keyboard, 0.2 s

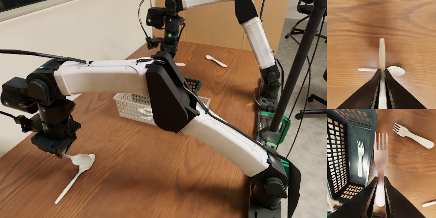R 18 417 895, -10 100 -2, 19 4 98, 15. L -280 456 410, -21 97 9, 37 0 93, 9. Camera 540, 0 60 80, 100 0 0

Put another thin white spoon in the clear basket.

R> a20 f7 s52 e2 x15 L> d1 r1 w1 x9
